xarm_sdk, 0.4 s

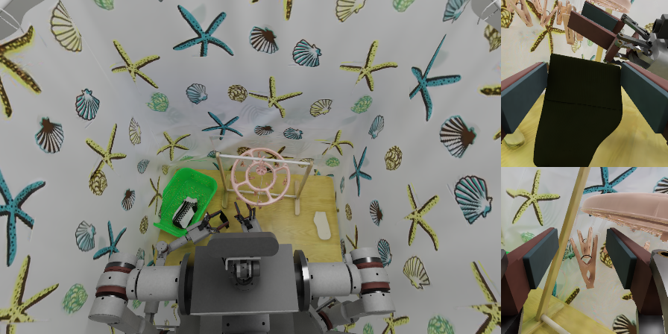R 411 21 239, 86 37 35, 25 -91 34, 47. L 352 105 190, 53 -85 -7, -84 -53 11, 66. Camera -95 -10 1450, 50 -2 -86, -2 -100 1
right.set_servo_cartesian([411.4, 20.5, 239.5, 44.0, -61.0, 155.3])
right.set_gripper_position(508)
left.set_servo_cartesian([352.0, 104.9, 190.5, 123.2, -82.8, -1.2])
left.set_gripper_position(717)

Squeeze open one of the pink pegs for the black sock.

right.set_servo_cartesian([418.6, 23.1, 242.9, 44.1, -61.0, 155.2])
right.set_gripper_position(500)
left.set_gripper_position(661)
